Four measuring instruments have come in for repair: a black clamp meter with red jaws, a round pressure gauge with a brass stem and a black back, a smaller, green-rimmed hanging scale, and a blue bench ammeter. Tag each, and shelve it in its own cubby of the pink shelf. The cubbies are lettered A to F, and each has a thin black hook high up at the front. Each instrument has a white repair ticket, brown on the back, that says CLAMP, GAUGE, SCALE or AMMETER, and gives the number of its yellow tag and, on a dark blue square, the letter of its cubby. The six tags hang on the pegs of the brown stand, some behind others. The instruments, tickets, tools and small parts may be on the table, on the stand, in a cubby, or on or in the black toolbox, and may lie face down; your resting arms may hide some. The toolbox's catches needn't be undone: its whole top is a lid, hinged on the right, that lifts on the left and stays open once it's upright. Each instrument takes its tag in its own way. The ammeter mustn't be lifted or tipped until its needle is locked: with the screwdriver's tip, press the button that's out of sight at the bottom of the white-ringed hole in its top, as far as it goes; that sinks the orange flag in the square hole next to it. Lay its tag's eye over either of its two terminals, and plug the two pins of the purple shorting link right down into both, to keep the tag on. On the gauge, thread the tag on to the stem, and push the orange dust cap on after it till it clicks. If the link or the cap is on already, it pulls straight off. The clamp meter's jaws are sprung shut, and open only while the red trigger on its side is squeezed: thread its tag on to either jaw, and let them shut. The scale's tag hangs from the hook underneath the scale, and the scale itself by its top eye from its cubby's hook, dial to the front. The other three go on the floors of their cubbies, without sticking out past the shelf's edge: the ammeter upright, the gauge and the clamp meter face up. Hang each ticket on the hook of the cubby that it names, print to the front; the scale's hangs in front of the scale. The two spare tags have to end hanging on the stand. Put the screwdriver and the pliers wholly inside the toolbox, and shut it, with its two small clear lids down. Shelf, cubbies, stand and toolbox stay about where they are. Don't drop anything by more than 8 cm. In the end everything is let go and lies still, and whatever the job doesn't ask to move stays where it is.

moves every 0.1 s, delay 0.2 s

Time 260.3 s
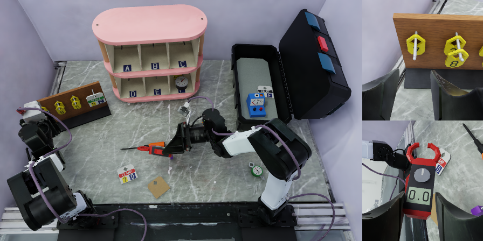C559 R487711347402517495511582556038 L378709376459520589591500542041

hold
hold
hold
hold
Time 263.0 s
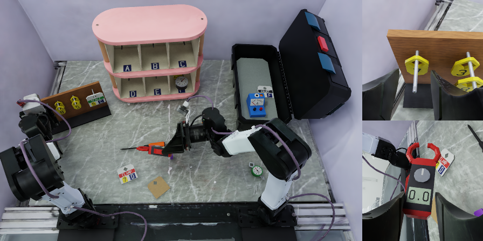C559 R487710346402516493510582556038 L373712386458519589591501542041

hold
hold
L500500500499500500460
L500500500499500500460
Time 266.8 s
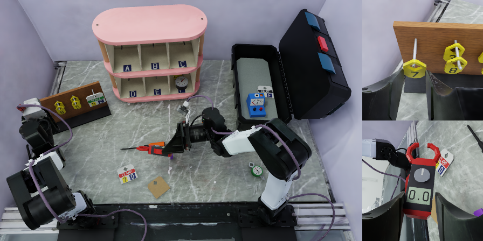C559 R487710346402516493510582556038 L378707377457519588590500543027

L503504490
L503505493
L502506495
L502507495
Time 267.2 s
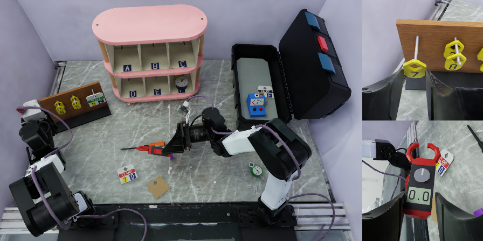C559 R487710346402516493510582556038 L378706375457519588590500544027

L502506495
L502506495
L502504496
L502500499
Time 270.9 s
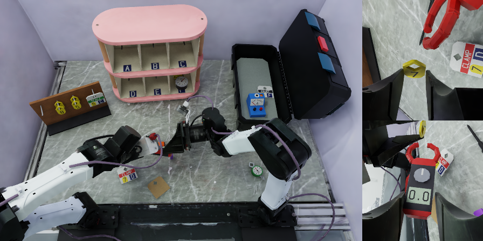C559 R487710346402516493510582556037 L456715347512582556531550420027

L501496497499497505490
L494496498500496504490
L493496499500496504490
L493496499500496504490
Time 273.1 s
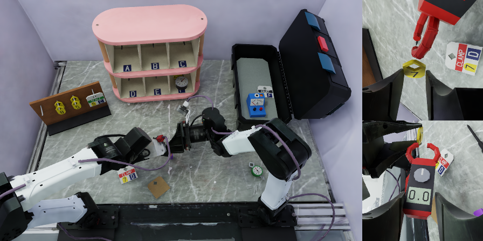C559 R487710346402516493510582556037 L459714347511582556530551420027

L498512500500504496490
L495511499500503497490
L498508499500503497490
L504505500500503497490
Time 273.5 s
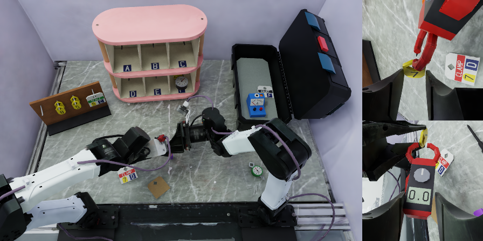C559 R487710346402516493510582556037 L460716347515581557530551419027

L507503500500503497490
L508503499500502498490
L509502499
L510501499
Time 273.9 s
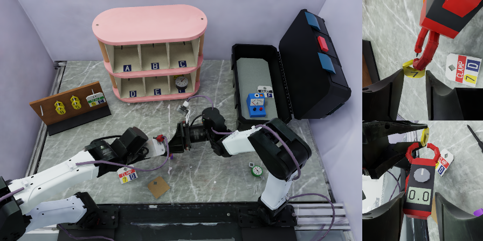C559 R487710346402516493510582556037 L460716348517580557531551420027

L511499500
L511496502
L511495503
L511496502
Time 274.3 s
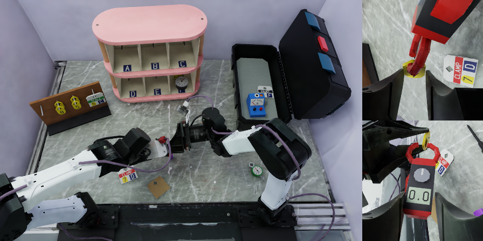C559 R487710346402516493510582556037 L462716347517581556528550418027

L508498502
L505498501
L502498502
L502498502
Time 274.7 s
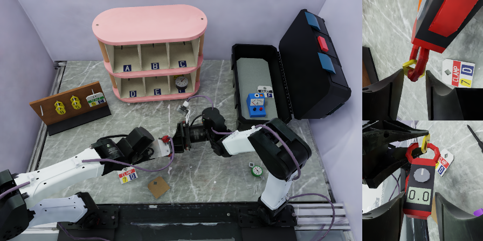C559 R487710346402516493510582556037 L464716347518581555528550418027

L502498502
L502498502
L502498502
L502498502
L502498502
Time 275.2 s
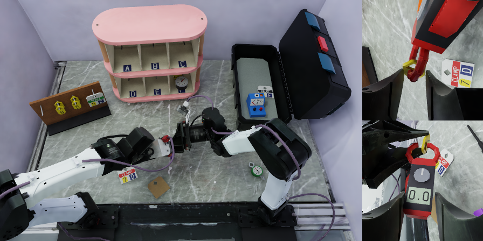C559 R487710346402516493510582556037 L464716347518581556529550418027

L501499501
hold
hold
hold
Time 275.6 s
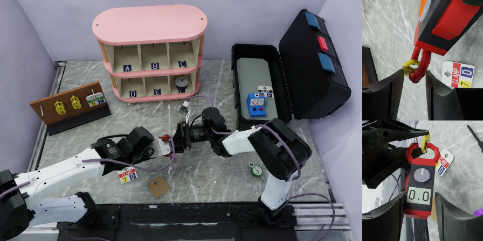C559 R487710346402516493510582556037 L465715348519580557530550419027

L500499499
L500498499
hold
L499499500499500501490
L498501500
L498502500
L497504500498499503490
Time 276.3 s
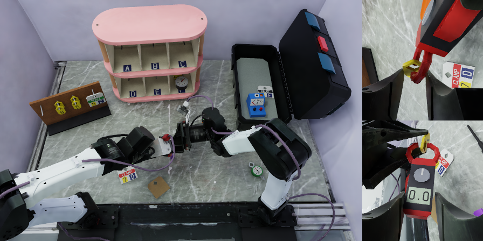C559 R487710346402516493510582556037 L465714348519580557530551419027

L497505500497499503490
L498506501497499503490
L497506501497499503490
L498507501497500503490
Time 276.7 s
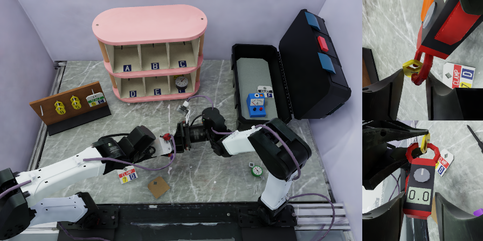C559 R487711346402516494510582556037 L466715349518581556530550419027

L498507501497499504490
L499508502496499504490
L500508502496499504490
R500498498 L499508501496500503490
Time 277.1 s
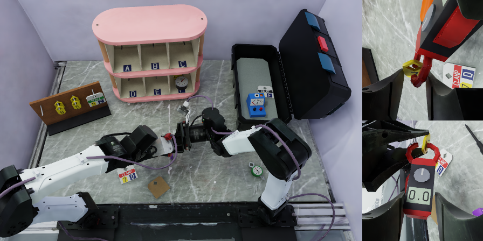C559 R487711347402517495512582556037 L466716349516582556529550418027

R499497498 L498507500497500502490
R499497497 L498506499497500501490
R499497497 L498506498497500501490
R499497497 L498506498497500501490
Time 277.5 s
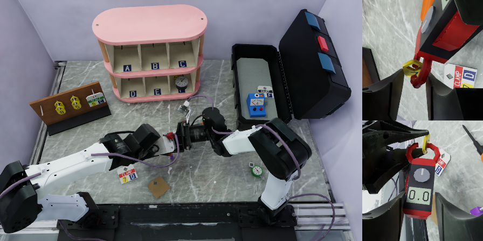C559 R487711347402518495512582555037 L466716350514582555528550418027

R499497497 L498506498497500501490
R499497498 L498506498
R499497498 L500500500500500500490
R499496498 L500500500
R499496498
R499496498
R499496498 L506498499500504498490
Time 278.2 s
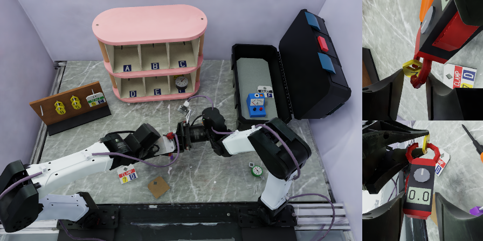C559 R487712347402518495513583555037 L466717350514583554528549418027

R499496498 L510496498500506496490
R499496498 L511496498499507496490
R499496498 L507496498500506495490
R500496498 L504496498500505494490
R500497497 L502497497500504493490
R500499497 L499500497500504494490
R501501497 L497503496500503495490
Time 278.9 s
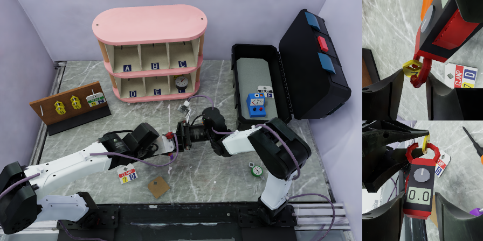C559 R487711348401516496511581557037 L466715350517582555528549418027

R501502498 L497504497500503496490
R500505501497502498490 L499502499501502497490
R500507503496504497490 L500500501502502498490
R500507504496504497490
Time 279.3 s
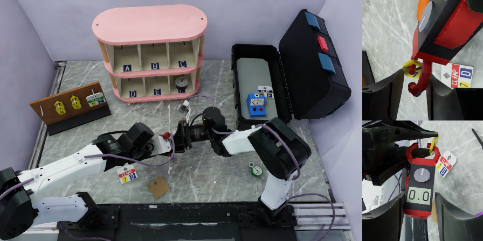C559 R487709346401513491506581559037 L466716349521583552529545416027

R500507504496504497490 L499499502503502499490
R500507504497504497490 L499500502503501499490
R500507504497504497490
R501507504497504497490
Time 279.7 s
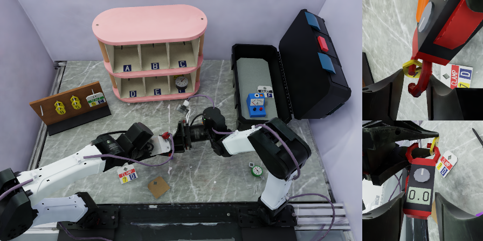C559 R487709346401513491506581558037 L466716349522582552529546416027

R501507504497504497490
R502506504498503497490 L500498501
R502505504499503498490 L500498500
R502504503
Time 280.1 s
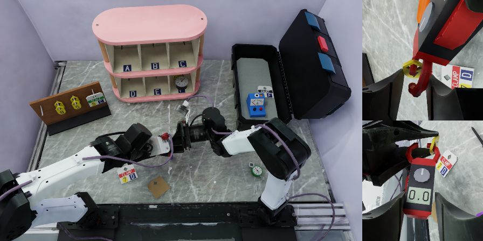C559 R486710346401515493508582556037 L466716349523581553529547416027

R501502502
R501501502
hold
hold
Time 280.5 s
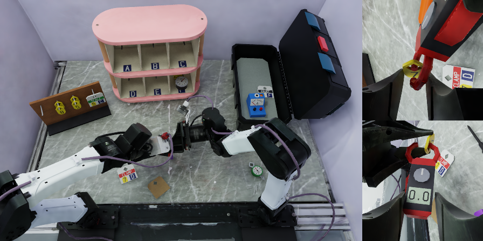C559 R486710346401516494510582556037 L466716349523581554529547417027

hold
L499500498
L498499498
L498498498
L498498497
L498497496
L498497496
L497496497
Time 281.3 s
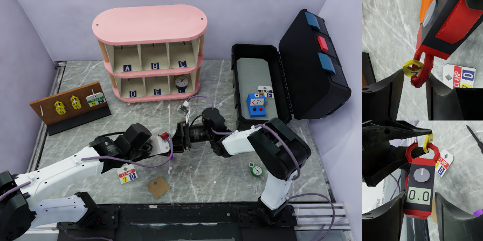C559 R486711346401516494510583555037 L465716349523581554529548417027

L498496496
L498497497498500501490
L498498498
L499499499
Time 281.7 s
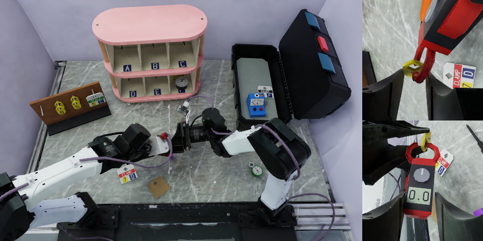C559 R487711346402516494510583555037 L464715349522581554529548417027

L500499500498500501490
L501499501
L501500501498500502490
L502501502497500502490
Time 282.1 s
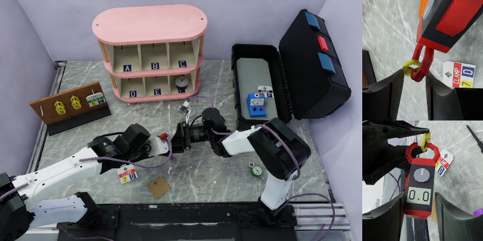C559 R487711346401516494510582556037 L464715348522581554529547417027

L502502502497500502490
L502502503497499503490
L502502503497499503490
L503502504497499503490
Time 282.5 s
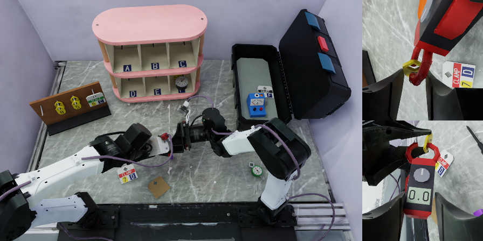C559 R486710346401516494510582556037 L464716349521582553528547416027

L503503504497499503490
L502502503497499502490
L502500502
L501498501
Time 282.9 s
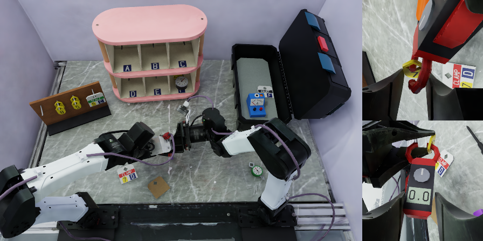C559 R486710346401516494510582556037 L465718350518584551527546415027

L501498501
hold
hold
hold
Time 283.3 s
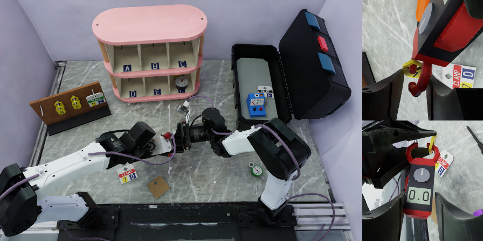C559 R486710346401516494510582556037 L465718350518584551527545415027

hold
hold
hold
hold
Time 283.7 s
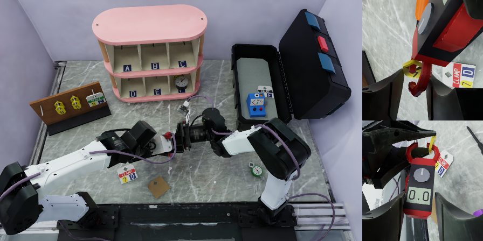C559 R486710346401516494510582556037 L465718350517585550527545415027

hold
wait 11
L501499501501500499515
L501499501501500499515
L501499501501500499514
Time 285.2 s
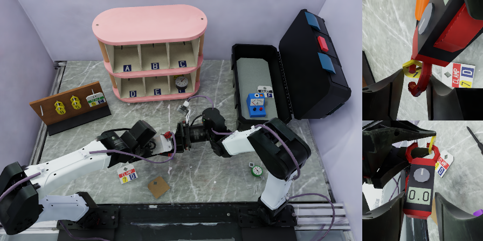C559 R486710347401516494510582556037 L465718350517585549527544415027

hold
L498502497
L498502497
L498502497
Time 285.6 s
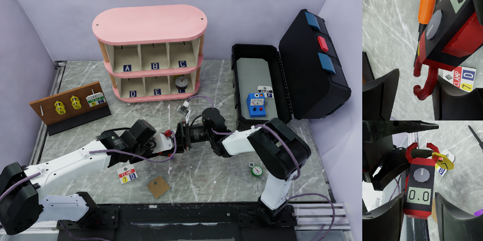C559 R487710346401515493509582556037 L466717351518584551529545415041

L488499489497501504500
L480497482496501505500
L477497480495501506500
L473492478496501505500
